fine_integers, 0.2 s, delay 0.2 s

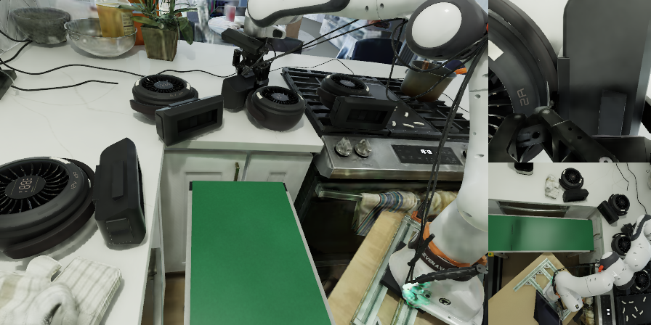R 728 -85 102, 2 0 -100, 100 1 2, 77. Camera 180 637 486, 44 -64 -63, -74 -66 15
72830,-8541,10169,21978,22260,185,7680

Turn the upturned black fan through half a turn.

71398,-7763,11308,22114,22314,-41,3669
